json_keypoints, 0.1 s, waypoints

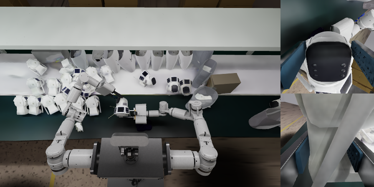R 381 86 164, 1 100 -10, 98 2 22, 40. L 482 127 268, -20 -75 -63, -15 -61 78, 59. Camera -108 -45 1406, 48 0 -88, 1 -100 0
{"right": {"points": [380.7, -33.4, 176.1, 352.3, 85.5, 157.7, 410.6, 86.5, 170.9]}, "left": {"points": [506.5, 216.7, 343.4, 476.4, 102.5, 298.4, 488.5, 151.2, 236.8]}}

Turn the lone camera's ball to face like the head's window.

{"right": {"points": [382.2, -29.9, 175.0, 368.1, 88.9, 158.1, 395.8, 89.6, 164.1]}, "left": {"points": [500.3, 214.6, 349.0, 478.2, 106.7, 290.5, 487.2, 153.1, 241.3]}}
